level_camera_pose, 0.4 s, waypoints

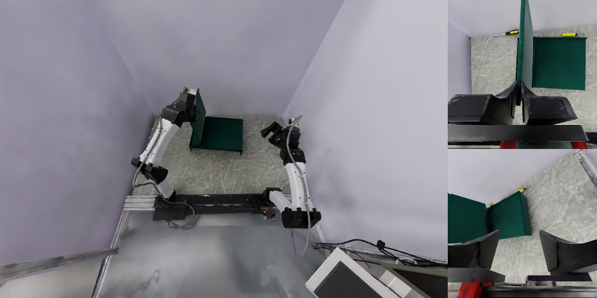R 274 652 487, -9 42 90, 83 54 -16, 87. L -168 606 571, -2 61 79, 100 7 -3, 9. Camera 965, 2 86 51, 100 -3 0
R568663372491542590583554484087 L458652393498561579600507497009

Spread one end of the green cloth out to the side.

L440647393494554584600510500000
